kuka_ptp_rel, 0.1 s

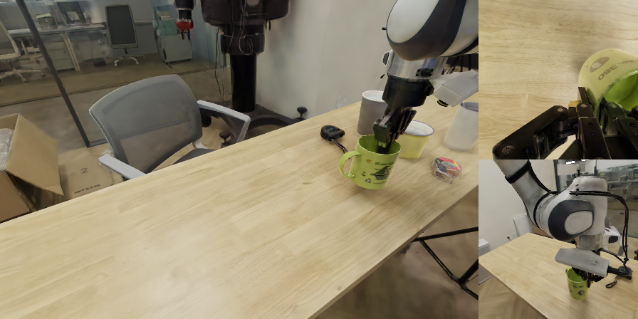R joints -11 27 -7 -128 7 154 -27, 510 -169 107, -2 1 -100, -7 100 1, 6. Camera 285 347 415, 71 -40 -58, -52 -85 -4

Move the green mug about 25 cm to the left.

PTP_REL {A1 1.28, A2 -0.55, A3 0.18, A4 -1.02, A5 -0.26, A6 0.50, A7 1.66}
GRIP(0.4)
